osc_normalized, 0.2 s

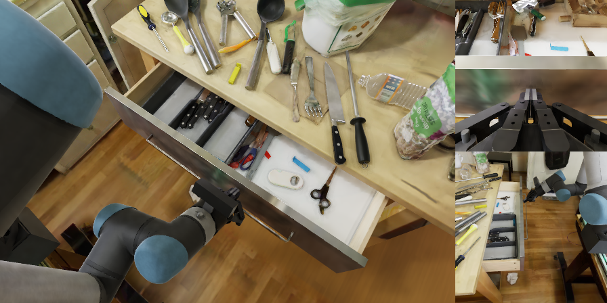R 427 -319 143, 76 6 -65, 7 -100 0, 1. Camera 241 -459 833, 35 29 -89, 65 -76 0

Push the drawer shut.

[0.077, 0.006, -0.001, 0.003, -0.024, -0.003, 1.00]
